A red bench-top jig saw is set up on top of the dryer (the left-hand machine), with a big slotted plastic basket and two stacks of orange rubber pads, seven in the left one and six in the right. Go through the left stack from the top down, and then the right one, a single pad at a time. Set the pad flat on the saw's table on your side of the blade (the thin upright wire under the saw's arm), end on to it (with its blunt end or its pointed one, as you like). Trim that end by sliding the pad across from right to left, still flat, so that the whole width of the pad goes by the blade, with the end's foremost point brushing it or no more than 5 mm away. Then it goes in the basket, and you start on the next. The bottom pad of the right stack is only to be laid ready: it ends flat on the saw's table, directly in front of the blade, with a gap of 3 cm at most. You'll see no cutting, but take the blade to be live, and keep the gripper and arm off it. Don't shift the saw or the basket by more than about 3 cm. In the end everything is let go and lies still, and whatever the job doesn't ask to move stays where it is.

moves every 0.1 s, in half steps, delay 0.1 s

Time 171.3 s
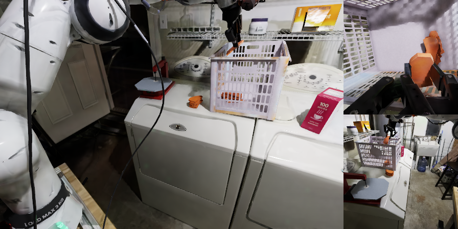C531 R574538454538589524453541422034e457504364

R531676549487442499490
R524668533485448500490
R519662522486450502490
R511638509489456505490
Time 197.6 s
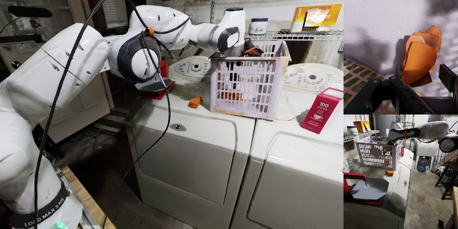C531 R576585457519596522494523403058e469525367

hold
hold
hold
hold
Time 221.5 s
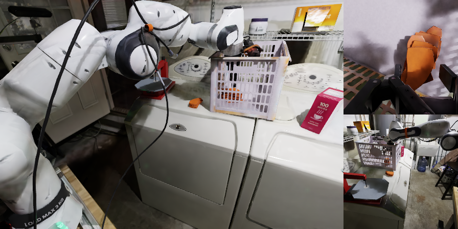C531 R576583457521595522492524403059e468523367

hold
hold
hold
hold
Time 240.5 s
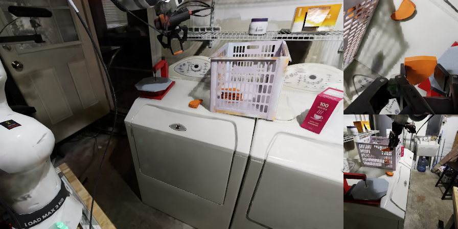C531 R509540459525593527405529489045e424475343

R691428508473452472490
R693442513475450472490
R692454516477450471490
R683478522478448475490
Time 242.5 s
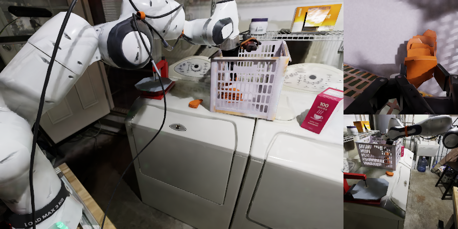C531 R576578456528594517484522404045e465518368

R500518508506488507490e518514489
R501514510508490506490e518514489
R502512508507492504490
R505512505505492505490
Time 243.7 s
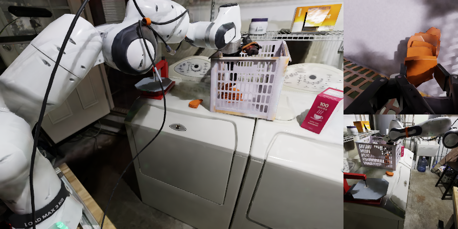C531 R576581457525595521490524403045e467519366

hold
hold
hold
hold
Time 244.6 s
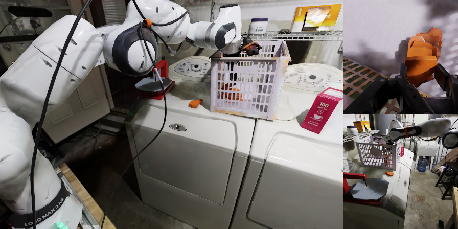C531 R576581458525594521490525404048e467520366

R498500499498500501513
R496498499498500501505
R496498499
R496498499
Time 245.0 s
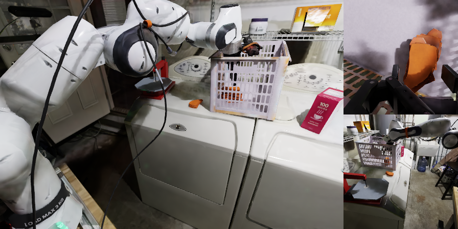C531 R577581457525594521490524404064e467520366

R496498499
hold
hold
hold
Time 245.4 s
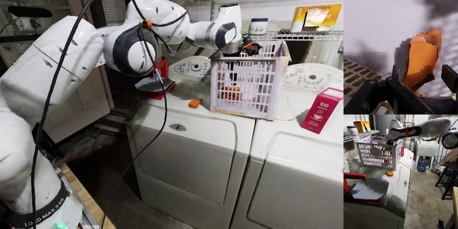C531 R576581458525595521490524403064e467520367

hold
R500476508504508499500
R501450516510514497500
R496412524516526498500
R491386526520536498500
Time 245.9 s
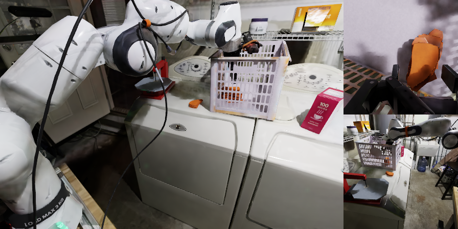C531 R577578459526594522488526404064e467520367

R481360520521546502500
R470346511522550504500
R457340502521556509500
R446342495522560510500
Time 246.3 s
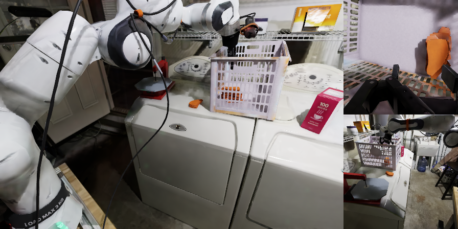C531 R575558463532591526470536412064e464516367

R433360490521564515500
R424376489520566517500
R407408489519568522500
R397434490520572526500
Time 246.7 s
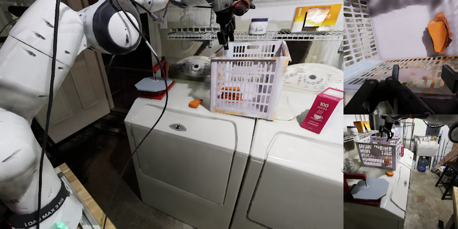C531 R566536464535590526444542429064e458507367

R385474489520574527500
R376506488523576529500
R368542484525576528500
R366566482527576528500
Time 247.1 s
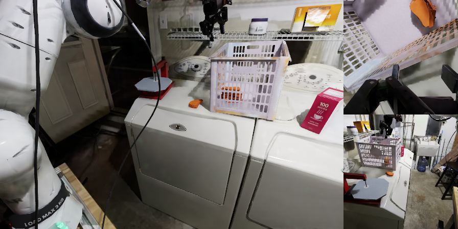C531 R551530466532591524419540458064e449498365

R370598475531576527500
R374618467532574526500
R386642458534572524500
R395654453536570523500
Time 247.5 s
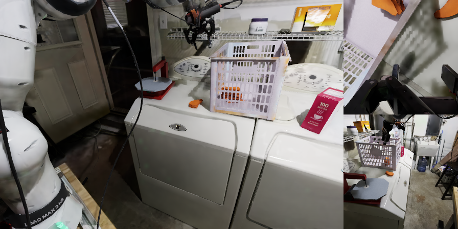C531 R536542468530592526405532496064e439488360

R412664446537566521500
R426668444539562520500
R446666443537556519500
R463660442537550519500
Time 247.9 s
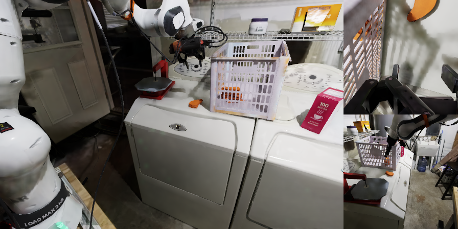C531 R527566465530590532407520531064e434483356

R481646447534542515500
R496636455529536513500
R503616468522526510500
R505600480517518508500e548526507
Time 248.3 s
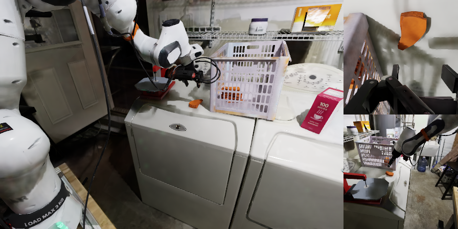C531 R526588458530587539415505553064e436485357

R502572491511508503500
R501550496506502500500
R493526498
R488510503
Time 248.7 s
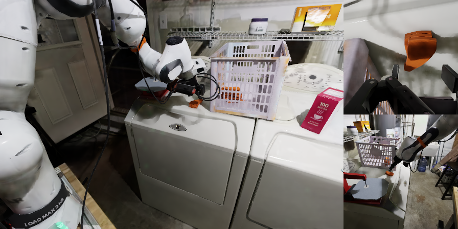C531 R528600456530586541419500558064e441488359

R487500506
R487498506
R488498503
R490498503
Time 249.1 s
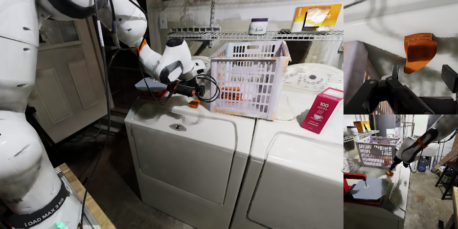C531 R528601456529586541419500558064e442489359

R489500499
R491502496
R494502493
R496500493
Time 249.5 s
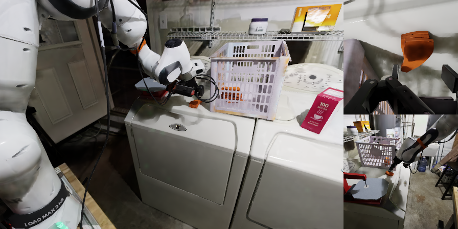C531 R527601457530585543418500558064e442489359

R498498494
R499496496
R497496497
R498494499
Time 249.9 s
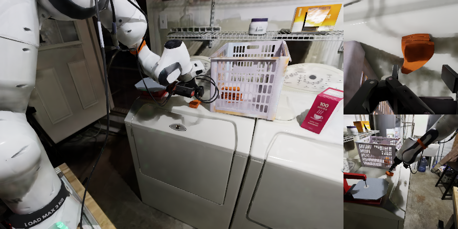C531 R527601457530585542418500558064e443489359

R498496499
R498496499
hold
hold
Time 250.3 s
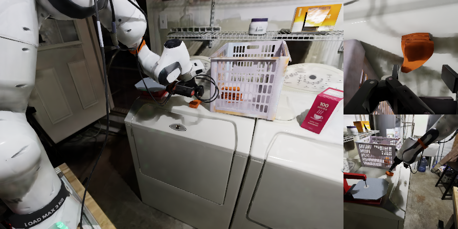C531 R527601457530585543418501557064e442489359

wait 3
R500516500
R500530500
R500544500
R503554503
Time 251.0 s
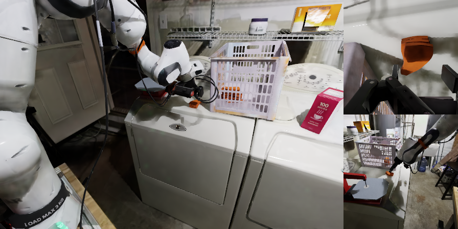C531 R526602456530586542418501557064e442489359

R507546509
R509534510
R512520511
R512512511
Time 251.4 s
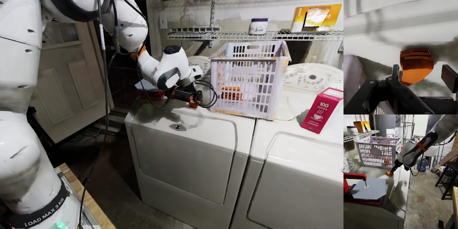C531 R525607455529586541418500557064e444490360

R512508511
R512508511
R512508511
R511508509
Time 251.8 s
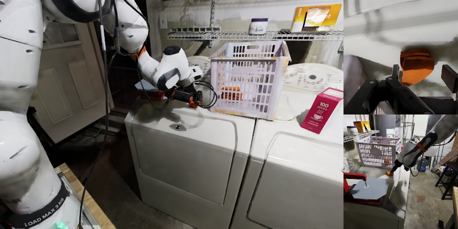C531 R526607455530586542418500557064e444490360

R509506510
R506502507
R504500505
hold
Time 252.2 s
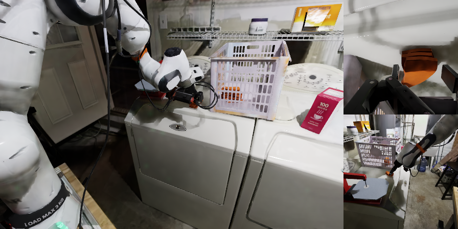C531 R527608456530586542418501557064e445492361

hold
hold
R497498497
R497498497
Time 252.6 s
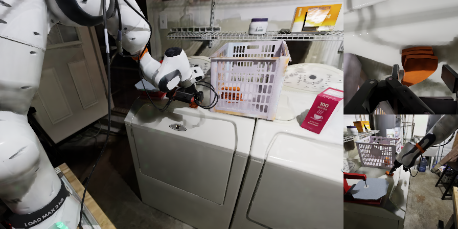C531 R527608457530585542418500557064e445492361

R497500497
R497500497
R497498497500500500494
R497500497500500500494
R497500497
R497498497
R497498497
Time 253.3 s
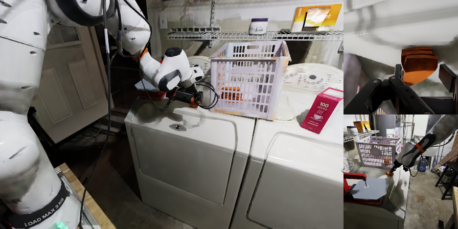C531 R527608457530585542418500557058e445492361

R497500497
R497500497
R497498497
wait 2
R499496498500500500460
R499496498500500500460
R499498498500500500460
R499498498500500500460
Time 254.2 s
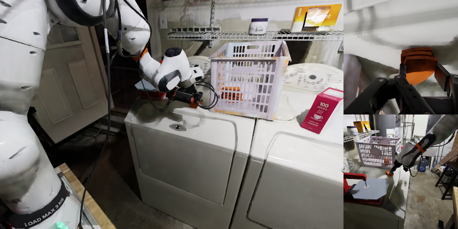C531 R527608457530585542418500557046e445492361

R499498498500500500460
R500500500500500500460
R500500500500500500460
hold
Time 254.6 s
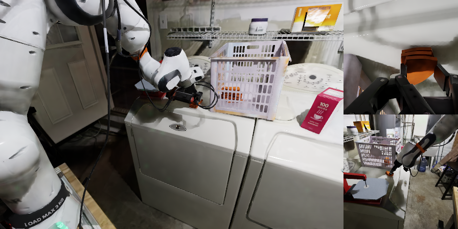C531 R527608456530585542418500557045e445491361

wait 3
R500486500
R500470500
R500428500
R498390499
R476362509497496503490
R454346521497494503490
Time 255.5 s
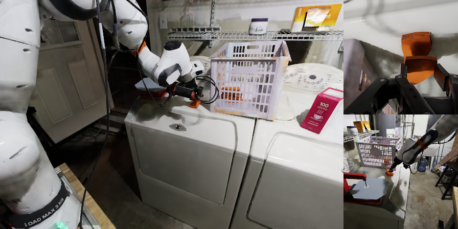C531 R528599457531584544418500557045e442488358

R407388552497486503490
R371436574497480503490
R349486589495476504490
R340514596493476504490
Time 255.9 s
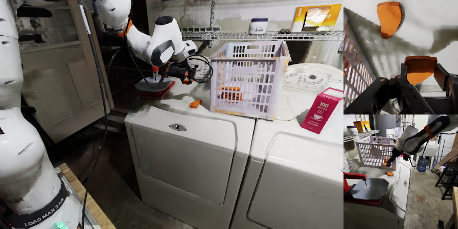C531 R515580466527584548413500549045e433481353

R341520600493476504490
R348518600494476502490
R368530592496478501490
R387544586496482501490
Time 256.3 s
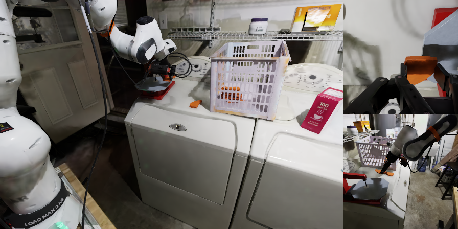C531 R489581480518584550406499535045e428481356

R431554565496490499490
R470558548
R500544535
R514530527
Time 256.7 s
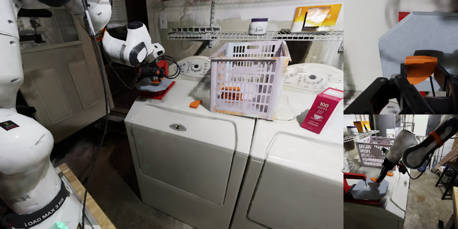C531 R475587487514586550404499527045e427483359

R515516525
R515508523
R515504523
R514506521
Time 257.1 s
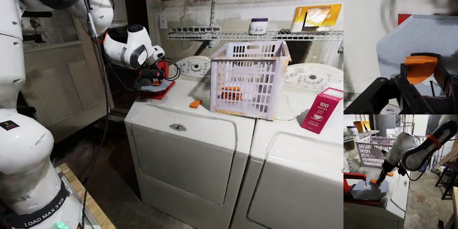C531 R475589487514586550404500527045e427484361

R512508519
R506508515
R503506510
R501502504
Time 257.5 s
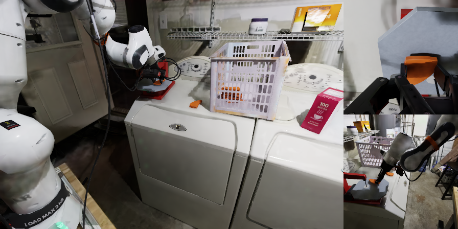C531 R477590490515585550404500529045e428485363

hold
R499496496
R499496496
R498498494
R498498494
R498498494
R498498494
R498498494
R498498494
R495502489
R491504484
R491504484
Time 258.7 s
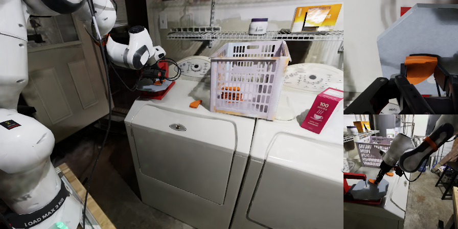C531 R477590490515585550404500529045e428486364

R492504486
R493500490
R491500492
R491500492
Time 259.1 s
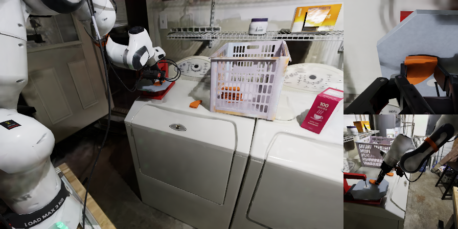C531 R476591489515586549404500529045e428486364

R491500492
R490500495
R490500495
R490500495
R492500494502498499490
R492500494
R492500494
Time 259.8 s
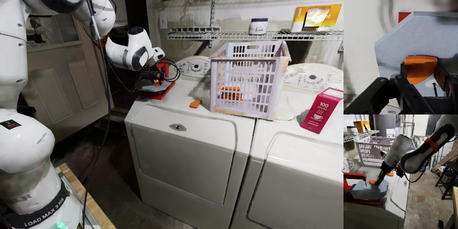C531 R476591489515586549404500529045e428486364

R492500494
R493500496
R493500498
R496502499
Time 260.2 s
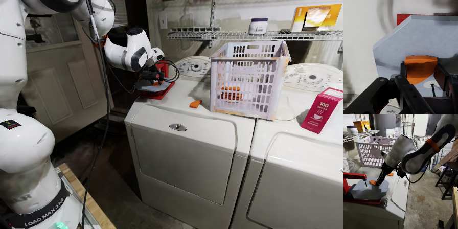C531 R475592489515585550404500529045e427485363

hold
R501502502
R493504504
R486506508501498502490
R480506510501496502490
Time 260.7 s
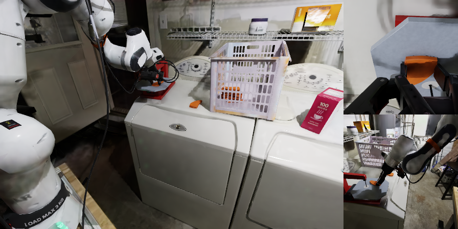C531 R474592489515585550404500528045e427485363

R476506511
R476504511500496500490
R478504510
R476504511500496500490
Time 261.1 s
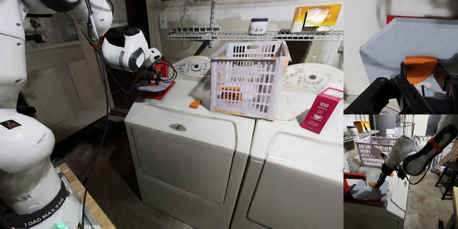C531 R470592489514585550404500527045e427485363

R476504511
R476504511
R476504511500496500490
R474504512
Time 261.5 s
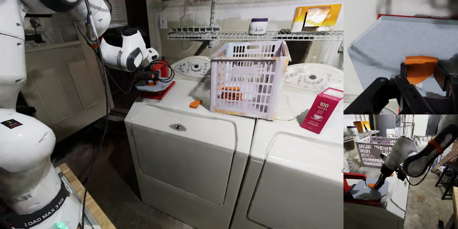C531 R466592491513585551403500524045e426485363

R476504511
R476504511500498500490
R476504511
R476504511500498500490
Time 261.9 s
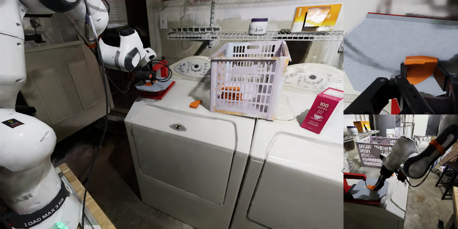C531 R462592492511585551402500522045e425485364

R476504511
R482506509
R488506508
R493494498
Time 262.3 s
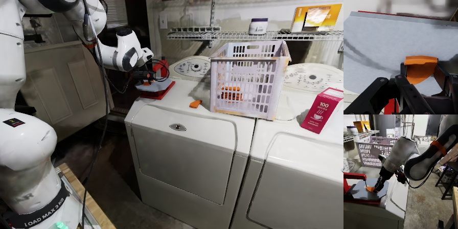C531 R459592493511585551402500521045e424485364

R494482487
R503462468496500499490
R511444451493498498490
R534426430488494495490
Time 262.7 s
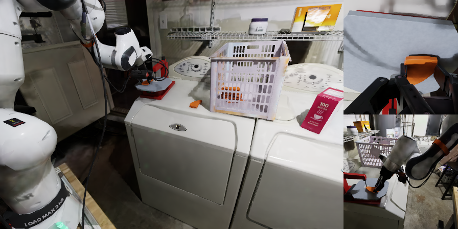C531 R458589492511585552402500520045e423484362

R556412413483490492490
R587400404480484489490
R605392403478480488490
R624386410475476484490
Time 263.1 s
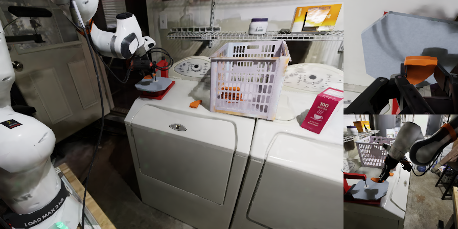C531 R466577482512587547401505516045e422478352

R633384420472474483490
R644382438472470481490
R654386450471468479490
R661392460472466475490
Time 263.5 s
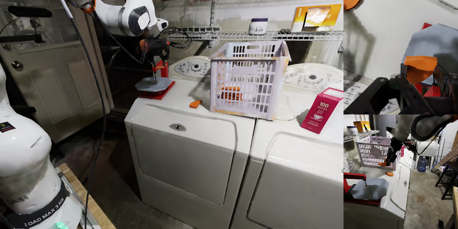C531 R486559469515591538401515503045e421474342

R670398468472464475490
R676406477471462473490
R684414487471462473490
R694426494471462471490
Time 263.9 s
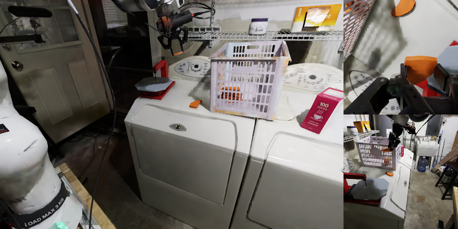C531 R509541460523592531405528485045e425475342

R699434499473460472490
R699448505473460472490
R700460507475458472490
R691480514476458474490
